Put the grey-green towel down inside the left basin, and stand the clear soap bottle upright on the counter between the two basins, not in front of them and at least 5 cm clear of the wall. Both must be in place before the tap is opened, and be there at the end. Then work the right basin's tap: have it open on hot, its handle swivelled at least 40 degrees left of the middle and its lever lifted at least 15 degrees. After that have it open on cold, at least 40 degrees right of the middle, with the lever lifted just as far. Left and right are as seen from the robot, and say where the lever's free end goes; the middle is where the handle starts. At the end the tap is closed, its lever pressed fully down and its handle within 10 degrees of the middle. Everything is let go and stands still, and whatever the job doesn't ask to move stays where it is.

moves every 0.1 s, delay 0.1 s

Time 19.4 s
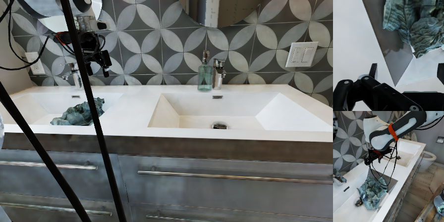C526 R429540423502600508409499542088e434436304

R544478507501501498500
R544478507501500498500
R545479508501500498500
R545480508501500498500
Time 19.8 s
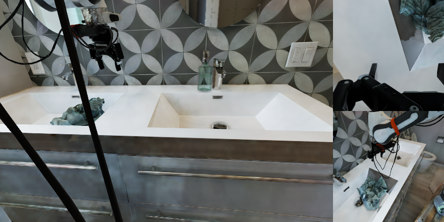C526 R442534425504599512410499543088e436436302

R546481508501500498500
R546482508501501498500
R546482509501501498464
R546483510501501498464
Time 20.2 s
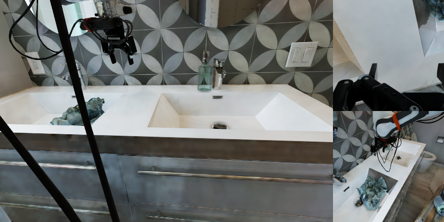C526 R455529427506599515410499544085e437435301

R546484510501500498467
R546485511501500498477
R547486511501500498486
R547487513501500498500
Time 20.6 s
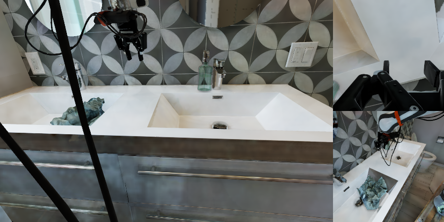C526 R469524428508598518410499544052e439435300

R548489514501500499500
R548491516502500499500
R549493517502500499500
R550494518502501499500
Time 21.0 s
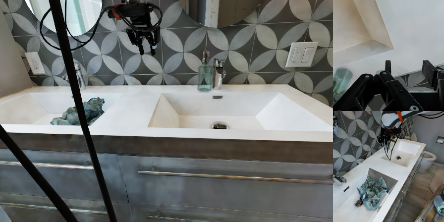C526 R482519429510597521411500545052e442436301

R550494520502501498500
R551494521502500498500
R551494522503500498500
R552495522503500498500
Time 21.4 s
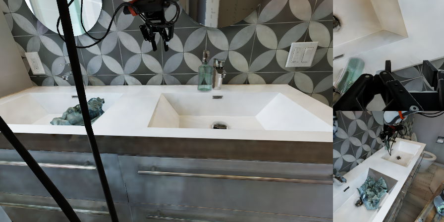C526 R495516430512596524411500546052e445437304

R552495522503500498500
R553495522503500498500
R553495522503500498500
R554495523504500498500
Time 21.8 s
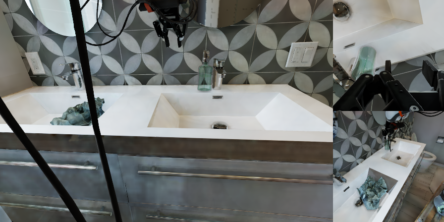C526 R509513433514595527411500546052e448439307

R554495523504500498500
R553496522504500498500
R540499520
R537500519
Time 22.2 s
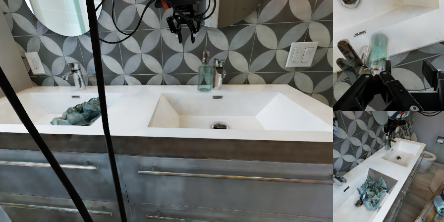C526 R522510435516594530412500547052e452441310

R533500518502500499500
R532500517
R529501515
R526502513
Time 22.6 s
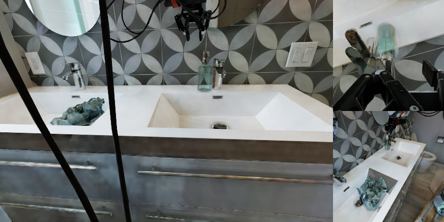C526 R529508437517593532412500547052e455444313

R523503512500500500500
R520504510
R518504509
R517504508
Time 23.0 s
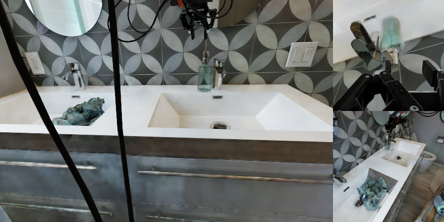C526 R533507439518592534412500547052e457445315

R517504508499500500500
R516505507
R513506506
R511506506
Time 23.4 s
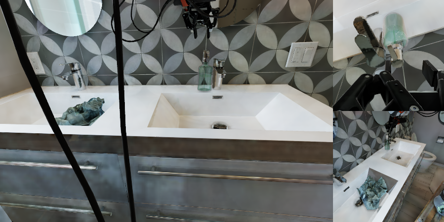C526 R536507439518592534412500547052e458446316

R509507505
R508507505
R507507505
R507507504
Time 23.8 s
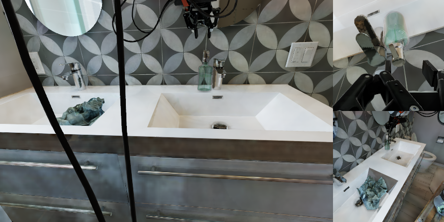C526 R537507440518592534412500547052e459447317

R507506505
R505503504
R502500504
R500498502
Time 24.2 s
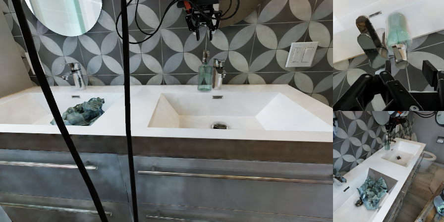C526 R539509441518593533412500547052e460448318

R498497500
R498497499
R498499498
R499500497
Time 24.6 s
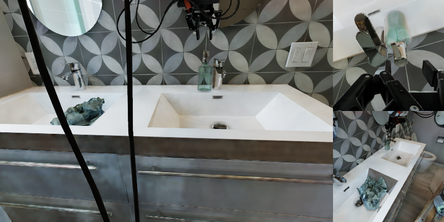C526 R538508442517593533412500547052e461449319

R499500497
R499500497
R499500497
R499500497
R499500497
R499500497
R499500497
R499500497
R499500497
R499500498
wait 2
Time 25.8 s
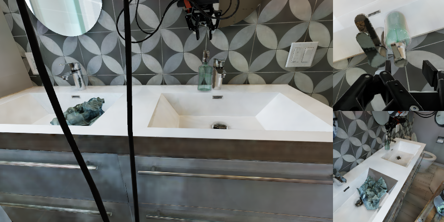C526 R538508441517593533412500547052e461449319

hold
hold
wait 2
R502504503501497500493
R503508505501493500493
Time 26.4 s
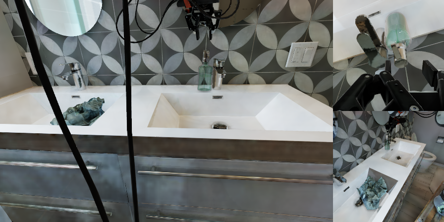C526 R538508441517593533412500547050e461449318

R506515509501486500495
R508521513501480501500
R511529519502478501500
R513534524502478501500
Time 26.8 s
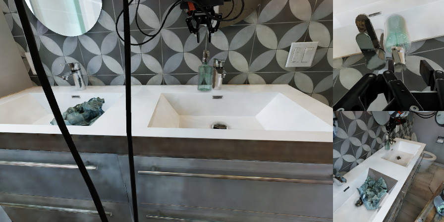C526 R538513440513593533406501533044e463450319

R514537529503483501500
R513536532504488501500
R511528530504493501500
R510523528505496501500
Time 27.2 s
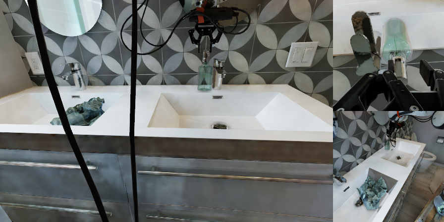C526 R540525444507594533402501519044e467455322

R509518526505498500500
R509515524505498500500
R509514522504499500500
R508511520504499500500
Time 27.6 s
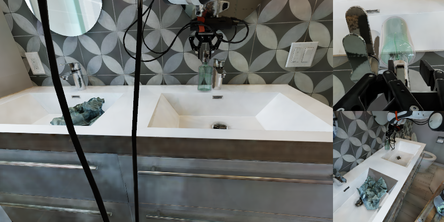C526 R540529446507594534402500518044e469457325

R508509519504499500500
R508509519504499500500
R508509519504499500500
R508510519504499500500
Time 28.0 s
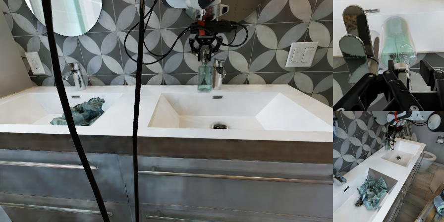C526 R541532447507594534402500518044e470459326

R508510519504499500500
R507507518504499500500
R507505517504499500500
R506503517504499500500
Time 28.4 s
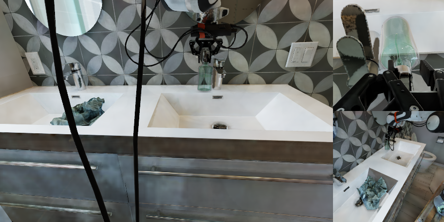C526 R541533448506594534402500518045e470460327

R506502516504499500500
R506502516504499500500
R505502514503499500500
R504501511
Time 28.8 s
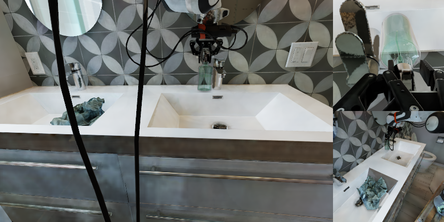C526 R542534451506593536402500517045e471462328

R503500507
R502499503
R501498499
R500498497
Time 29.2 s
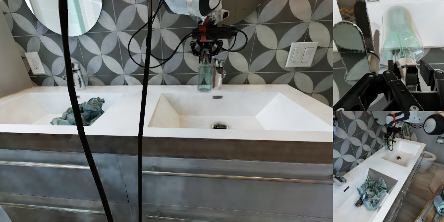C526 R543534453506593537401499517045e472464329

R499499496
R499500496
R499500496
R499500496
R498500496
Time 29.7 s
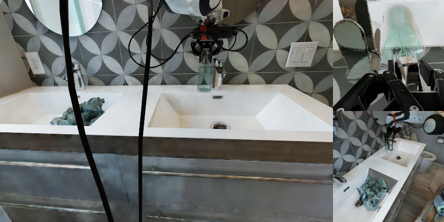C526 R543534453506593537401500517045e472464329

R498500497
R497500497
R497500497
R498500497
R498500496
R498500496
R498499497
R498499497
R499499498
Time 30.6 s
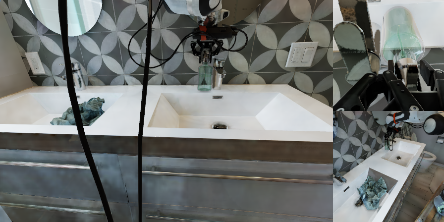C526 R543534452506593537401500517045e471463329

hold
hold
hold
hold
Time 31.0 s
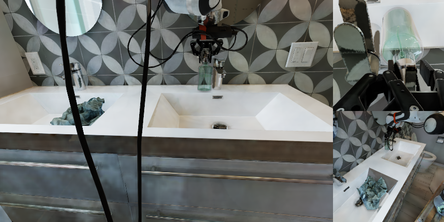C526 R542534452506593537401500517045e471463329

hold
R500500501500500500460
R500500501501500500460
R500500501501500500460
R500500501501500500467
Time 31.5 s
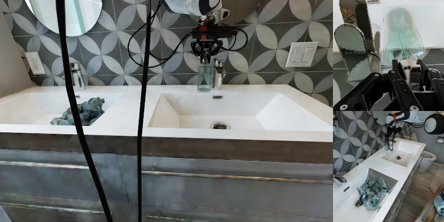C526 R543534452506593537402500517032e471463328

R500500501500500500469
R500500501500500500469
R500500501500500500469
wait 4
R494490502
R489479502
R477472503
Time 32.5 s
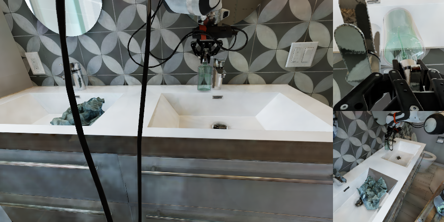C526 R542534452506593537401499517032e470462328

R467465503501502500490
R459468502501504499490
R454474499501505499490
R453482496500505498490
